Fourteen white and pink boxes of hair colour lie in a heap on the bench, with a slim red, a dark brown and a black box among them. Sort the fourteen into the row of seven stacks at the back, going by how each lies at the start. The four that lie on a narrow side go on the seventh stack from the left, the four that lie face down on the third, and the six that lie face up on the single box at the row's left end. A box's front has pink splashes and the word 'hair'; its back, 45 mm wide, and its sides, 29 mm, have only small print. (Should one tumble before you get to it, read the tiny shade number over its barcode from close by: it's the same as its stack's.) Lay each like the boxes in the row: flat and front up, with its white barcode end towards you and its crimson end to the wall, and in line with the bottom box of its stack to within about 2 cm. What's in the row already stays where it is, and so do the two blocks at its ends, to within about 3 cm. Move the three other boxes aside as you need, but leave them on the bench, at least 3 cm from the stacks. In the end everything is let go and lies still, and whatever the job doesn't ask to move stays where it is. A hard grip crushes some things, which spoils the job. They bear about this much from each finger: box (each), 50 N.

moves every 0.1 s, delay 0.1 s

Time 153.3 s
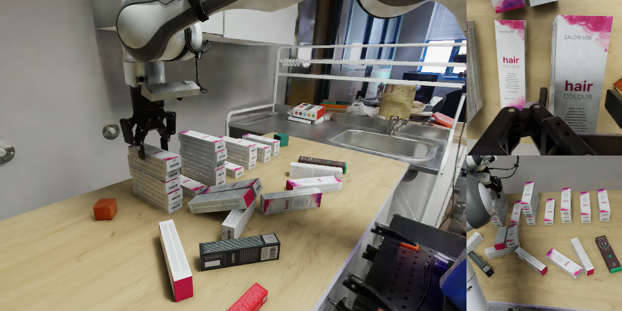C520 R449557401501600499437500422065e558468356

hold
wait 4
R500491500
R500484500
R507469501
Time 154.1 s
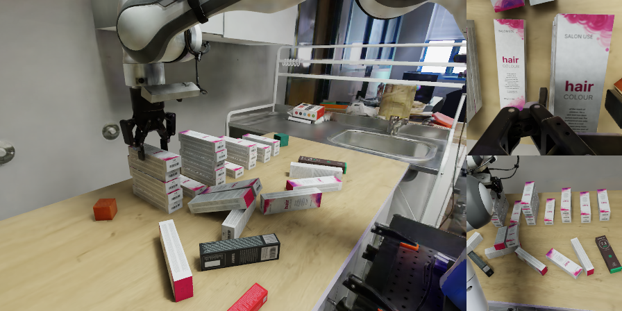C520 R448558401500600499437500422065e558467356

R516457501500498500500
R545460505499494499500
R571467508499489498500
R597484511499483497500
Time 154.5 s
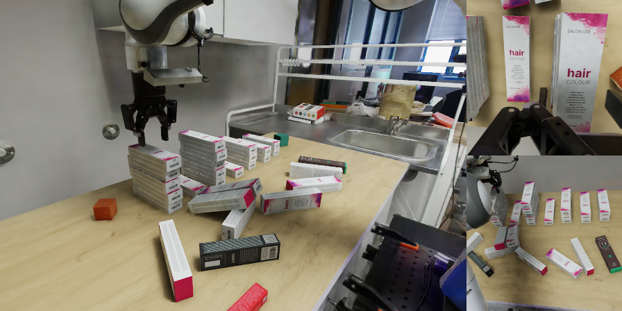C520 R451548403498600500439499421065e562463356

R611496510500478498500
R617507508500475499507
R619513505500473500507
R619516503500472500508
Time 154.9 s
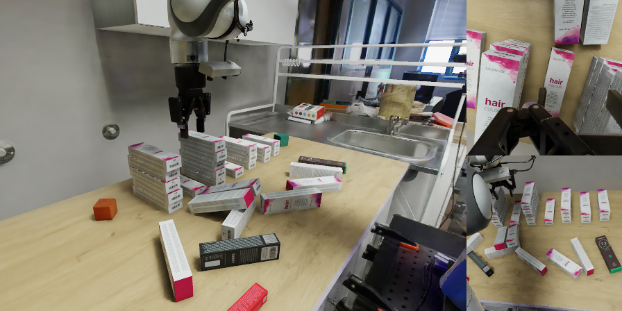C520 R477546410500600499455499411070e579450354

R617517503500472501500
R615518504501472501500
R613519505501472501500
R610521505501472502500
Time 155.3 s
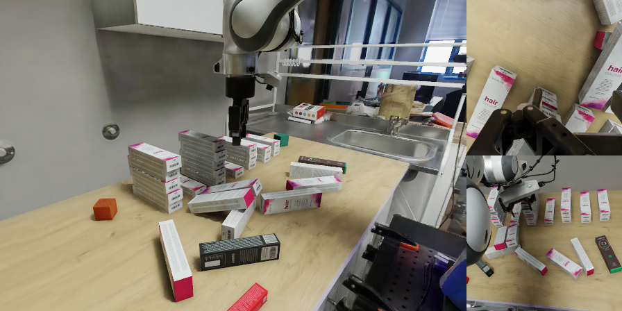C520 R508552414502600498481499402075e597441350

R607522505501472502500
R604526505500473502500
R600529505500475502500
R585533504500480502500
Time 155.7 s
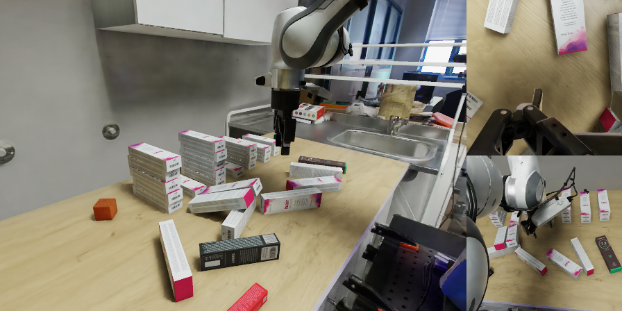C520 R538560419502600499507498400075e610437345

R570536502501485503500
R546532499501490502500
R528527497501494502500
R513515497501496501500
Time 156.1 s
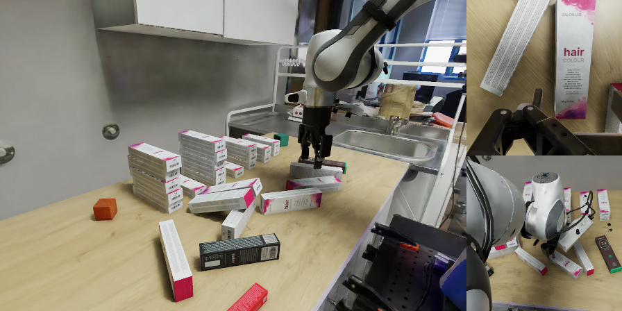C520 R558571421501600499520498402075e616437344

R506508499
R504503501
R504501502
R504501502
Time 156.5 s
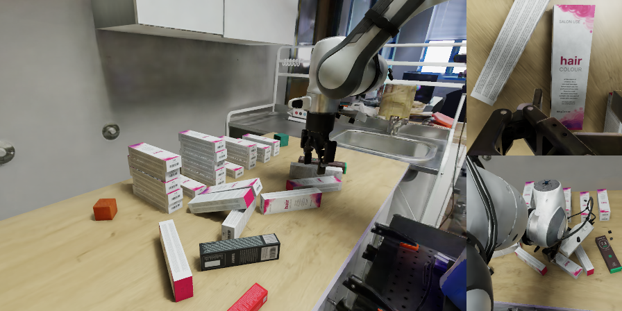C520 R560574420501600499522499402075e615437345

R504501501
R504501501
R503500500
hold
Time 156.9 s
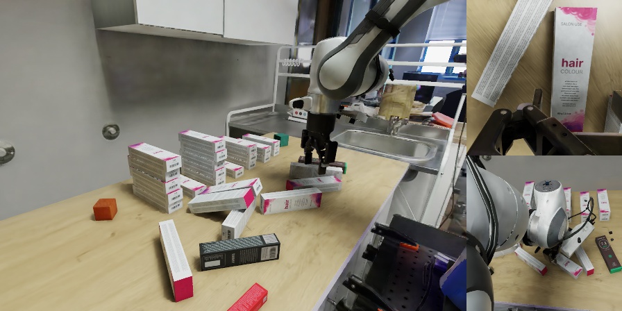C520 R560574420501600499523499403075e616437345

hold
hold
R499499499
R499499499
R499499499
R499499499
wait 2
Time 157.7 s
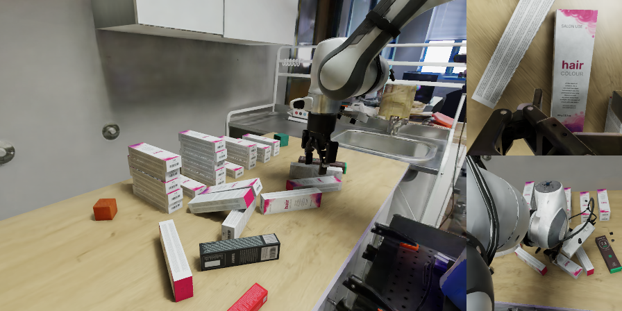C520 R561574420501600500523499403075e616437345

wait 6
R499507500
R498514500
R497523501
R497530502
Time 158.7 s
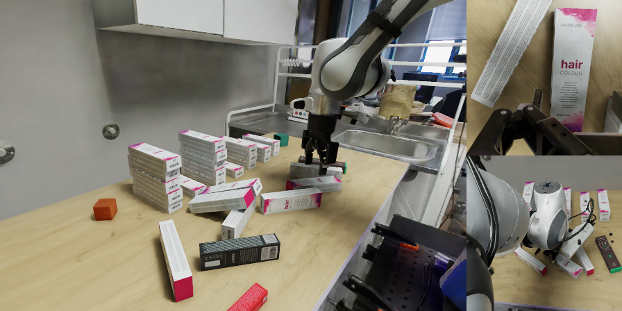C520 R561575420500600500523500403075e615437345

R497533502
R497534503
R497531503
R497528503
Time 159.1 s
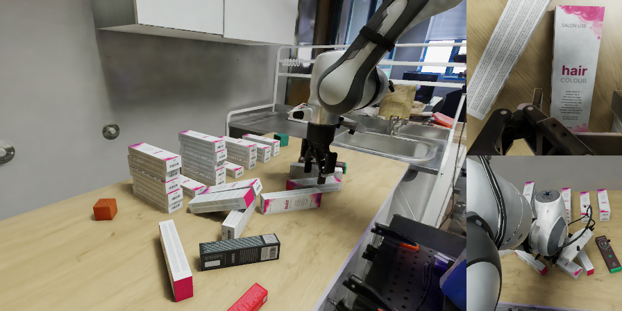C520 R561582420501600501524500403075e611438349

R497522503
R496517503
R496512503499501501460
R496508503499501501460
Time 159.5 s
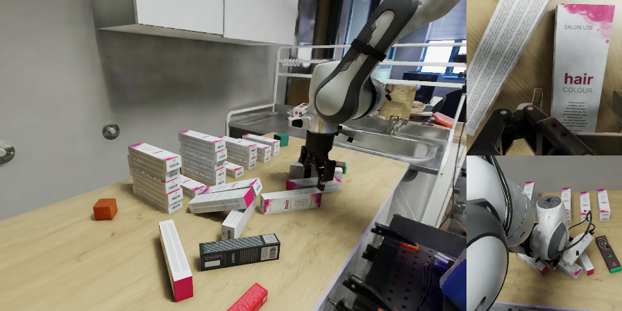C520 R561587420501600500524500403073e607439352

R496506502499501501460
R496506502499501501460
R496506502499501501460
R497506502499500500460
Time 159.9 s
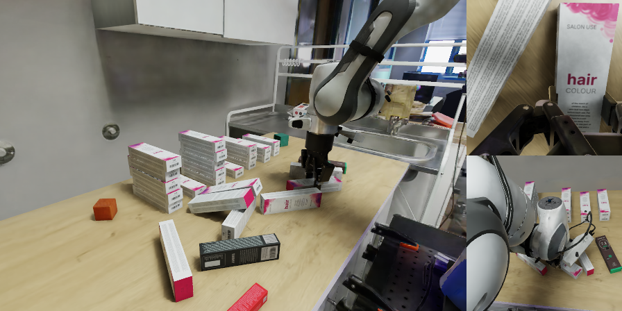C520 R561588420500600500523500403045e606439352

R497506502499500500460
R497506502499500500460
R497506502
R497506502
